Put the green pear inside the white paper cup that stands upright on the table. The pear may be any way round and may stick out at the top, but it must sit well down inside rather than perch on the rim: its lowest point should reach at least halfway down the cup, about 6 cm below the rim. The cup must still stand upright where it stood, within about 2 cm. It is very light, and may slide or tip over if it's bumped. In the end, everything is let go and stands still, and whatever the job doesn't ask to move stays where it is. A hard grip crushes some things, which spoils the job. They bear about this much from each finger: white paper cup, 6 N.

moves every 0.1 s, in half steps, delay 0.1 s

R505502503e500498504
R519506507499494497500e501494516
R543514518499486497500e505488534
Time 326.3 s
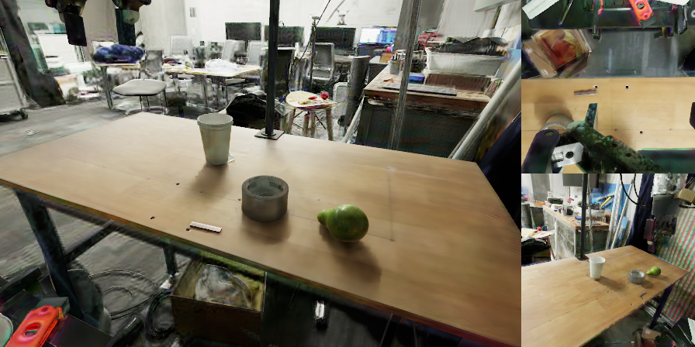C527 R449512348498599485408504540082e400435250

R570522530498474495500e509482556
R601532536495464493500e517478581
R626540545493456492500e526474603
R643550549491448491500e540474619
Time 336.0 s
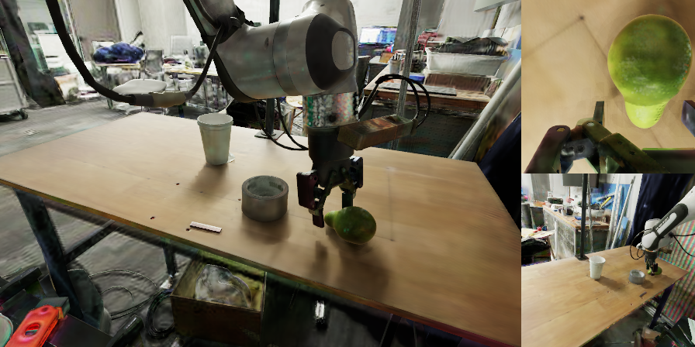C527 R535581353513597481419499441070e454448303

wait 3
R504498497
R505498494
R505498494500500500460
R505498496500500500460
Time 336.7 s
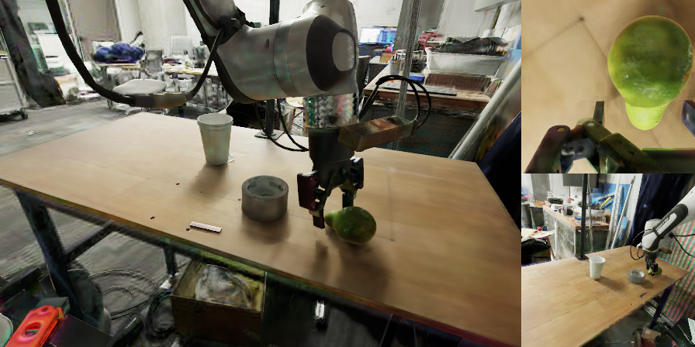C527 R535582353513597481419500442069e454448303

R502498496500500500460
R501498498500500500460
R501498498500500500460
R501498498500500500460
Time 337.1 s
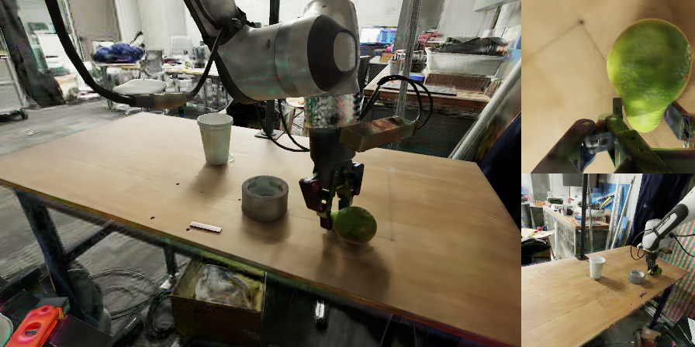C527 R536582352513597481419500442041e454448303

R501498498500500500464
R501498498500500500464
R501498498500500500465
hold
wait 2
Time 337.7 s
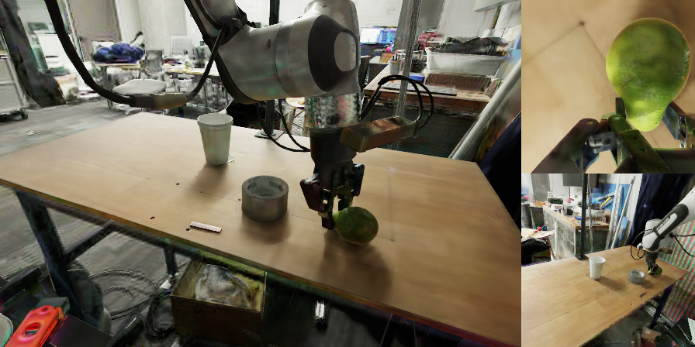C527 R536582352513597481419500442036e454448303

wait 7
R499492502
R499486502
R500472500
R498462499
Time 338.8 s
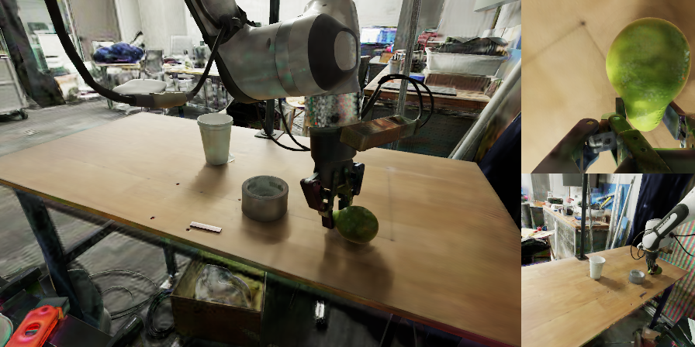C527 R536581353514597481419500442036e454448303

R497468496
R494476495
R490488493
R489496490497500505490
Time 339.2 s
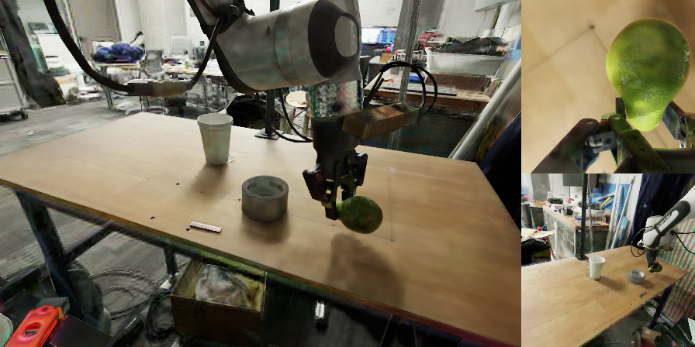C527 R537577354516597482419502442036e452446302

R488498489497500505490
R488498489497500505490
R488498492499500506490
R491496495
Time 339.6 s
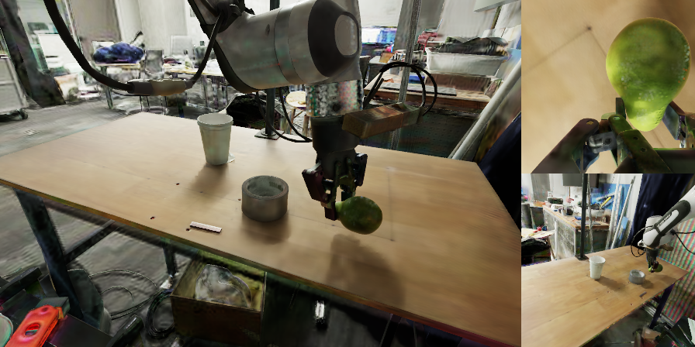C527 R537577353515597481419501442036e452446302

R494496499
R496498500
hold
hold
